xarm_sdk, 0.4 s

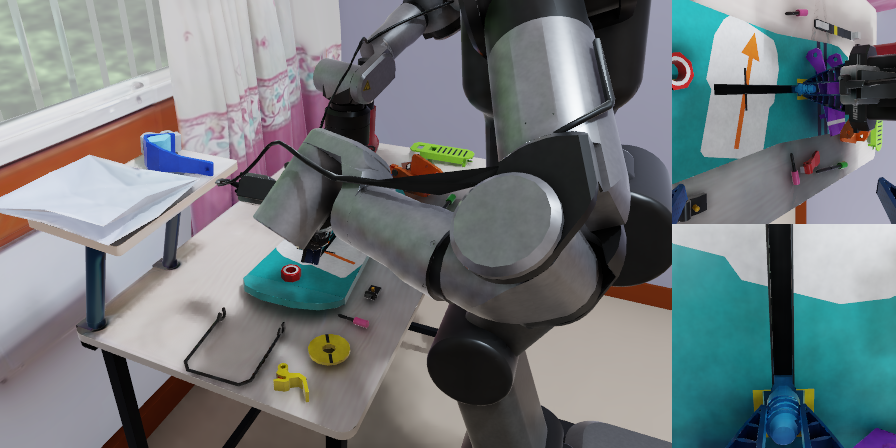R 336 -138 41, 0 0 -100, 100 4 0, 18. L 265 126 181, 34 -74 -58, 3 -60 80, 101. Camera -64 816 601, 35 -79 -50, -91 -41 0
right.set_servo_cartesian([335.9, -138.5, 41.1, -180.0, -0.2, 92.1])
right.set_gripper_position(150)
left.set_servo_cartesian([265.1, 126.5, 180.6, 126.0, -10.5, 16.9])
left.set_gripper_position(850)

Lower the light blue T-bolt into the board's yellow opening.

right.set_servo_cartesian([336.3, -129.4, 41.1, -180.1, -0.4, 91.9])
right.set_gripper_position(0)
left.set_servo_cartesian([265.3, 126.4, 180.7, 126.0, -10.4, 16.9])
